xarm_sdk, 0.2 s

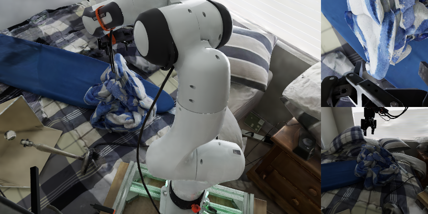R 479 436 357, 8 8 -99, -56 83 2, 86. Camera -264 14 1067, 56 17 -81, 27 -96 -1
arm.set_servo_cartesian([479.3, 436.5, 357.5, 178.9, 6.5, -146.0])
arm.set_gripper_position(837)

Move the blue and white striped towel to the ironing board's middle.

arm.set_servo_cartesian([489.4, 443.7, 351.3, 179.7, 5.3, -147.0])
arm.set_gripper_position(847)
